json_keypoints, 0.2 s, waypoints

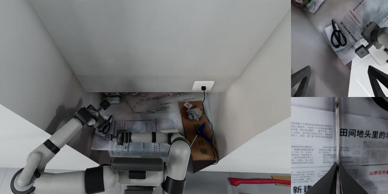R 256 174 24, 16 31 -94, 98 8 20, 4. L 277 253 344, 31 0 -95, -63 -75 -21, 89. Camera -90 -43 1241, 50 3 -87, 3 -100 -2
{"right": {"points": [236.4, 137.2, 136.5, 244.4, 173.5, 21.9, 267.6, 175.4, 26.5]}, "left": {"points": [239.9, 252.8, 458.3, 242.8, 212.1, 333.0, 311.7, 293.5, 355.6]}}

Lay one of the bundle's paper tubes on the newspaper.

{"right": {"points": [234.6, 139.2, 131.3, 245.6, 177.0, 17.5, 265.1, 178.7, 21.7]}}
